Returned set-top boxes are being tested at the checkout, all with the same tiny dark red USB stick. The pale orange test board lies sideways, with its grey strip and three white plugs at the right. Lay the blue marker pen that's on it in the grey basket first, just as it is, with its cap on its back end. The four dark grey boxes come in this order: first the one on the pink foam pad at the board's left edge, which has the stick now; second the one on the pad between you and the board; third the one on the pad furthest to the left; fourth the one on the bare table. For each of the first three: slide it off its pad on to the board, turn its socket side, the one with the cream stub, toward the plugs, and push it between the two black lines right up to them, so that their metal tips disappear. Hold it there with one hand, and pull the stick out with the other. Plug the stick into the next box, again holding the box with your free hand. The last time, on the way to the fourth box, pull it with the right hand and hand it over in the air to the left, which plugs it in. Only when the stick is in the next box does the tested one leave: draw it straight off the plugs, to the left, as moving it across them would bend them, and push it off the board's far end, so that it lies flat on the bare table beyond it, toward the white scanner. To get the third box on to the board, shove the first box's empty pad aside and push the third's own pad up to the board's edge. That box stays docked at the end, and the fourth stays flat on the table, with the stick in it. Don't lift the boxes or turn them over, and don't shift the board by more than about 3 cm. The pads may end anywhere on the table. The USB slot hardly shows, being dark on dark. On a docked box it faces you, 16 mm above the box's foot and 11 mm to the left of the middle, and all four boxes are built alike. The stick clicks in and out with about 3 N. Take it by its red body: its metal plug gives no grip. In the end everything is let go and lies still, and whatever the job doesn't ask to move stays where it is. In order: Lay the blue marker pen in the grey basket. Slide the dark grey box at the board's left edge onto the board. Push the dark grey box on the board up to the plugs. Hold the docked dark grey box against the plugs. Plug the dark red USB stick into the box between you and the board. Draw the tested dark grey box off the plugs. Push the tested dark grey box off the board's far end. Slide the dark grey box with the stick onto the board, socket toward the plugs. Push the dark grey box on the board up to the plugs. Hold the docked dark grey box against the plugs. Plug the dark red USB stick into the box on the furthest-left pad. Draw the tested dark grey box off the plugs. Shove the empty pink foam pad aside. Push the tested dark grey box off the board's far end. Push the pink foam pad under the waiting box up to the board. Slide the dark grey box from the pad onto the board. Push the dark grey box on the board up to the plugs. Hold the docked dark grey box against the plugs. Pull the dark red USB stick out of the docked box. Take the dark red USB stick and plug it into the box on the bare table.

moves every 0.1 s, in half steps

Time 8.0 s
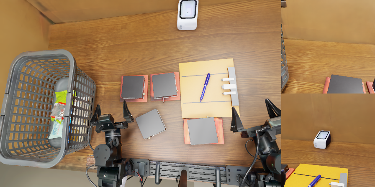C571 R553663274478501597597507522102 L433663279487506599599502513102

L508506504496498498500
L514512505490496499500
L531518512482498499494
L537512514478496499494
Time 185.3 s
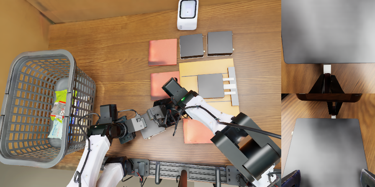C571 R470703266430565469460500591068 L445707256523597509539500408006

R528534491495504486500
R526530493495504488500
R526530493495504488500
R526530493495504488500
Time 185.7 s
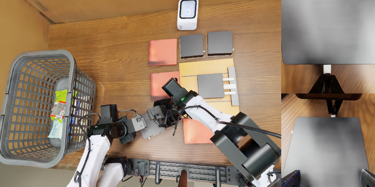C571 R470703266430565469460500592068 L445707256523597509539499408006

R526530493495504488500
R526530493495504488500
R526530491495504488500
R524528491497504488500
R520526491497502490500
R520526493497502488500
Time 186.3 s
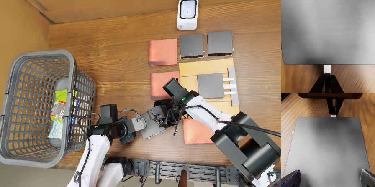C571 R471703266429564469460500592068 L445707256522597509540499408005

R520526493497502488500
R518526493497502488500
R518526493499502488500
R518524493499502488500
R518524493497502488500
R518524493497504488500
R518524493499502490500
R518524493499502488500
R518522495499502490500
R518524495499502490500
R518524493499502490500
R516522495499502490500
R516522495499502490500
R516522495499502490500
R516524493499502490500
R518524493499502490500
R516522495499502490500
R516522495499502490500
R516522495499502488500 L500498504500496502496
R518524493499502488500 L502496506500494502496
R518524493499502488500 L504496508500492502496
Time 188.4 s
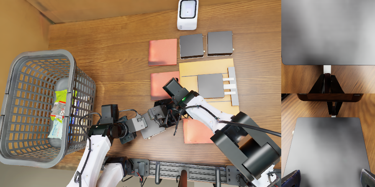C571 R471703266429563469460500592068 L445708256521597509540500408005

R518524493499504488500 L507494512502492502496
R518524493499504488500 L513494513
R518524495499504488500 L515496511500496498496
R518522497499504490500 L519498511500498498496
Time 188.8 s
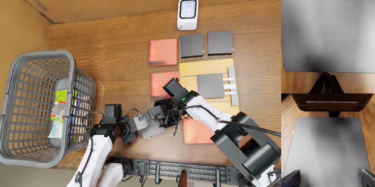C571 R471703266429563469460500592068 L447708257520597510541501409005

R518522497499504490500 L523498511500502496496
R516522495499502488500 L520498509
R516522495499502488500 L514498507
R518524495499504488500 L514496507500500494496
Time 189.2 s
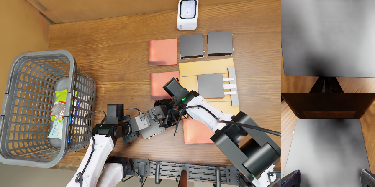C571 R471703266429563469460500592068 L447708257519598510541502409005

R518524495499504488500 L515496509500500494496
R518524495499502488500 L515496509500500494496
R516522497499502488500 L515496509502500492496
R518524495499504488500 L515496509502500492496
R518524493499502488500 L515496509502500492496
R518524493499502488500 L514496507500500492496
R518524495499504488500 L514498507500500492496
R518524495499504488500 L514496507500500492496
R518524495499504488500 L514496507500500492496
R516522497499502488500 L515496509502500492496
R516522497499502488500 L515496509502500492496
R518524495499504488500 L514496507500500492496
R518524495499504488500 L514498507500500492532
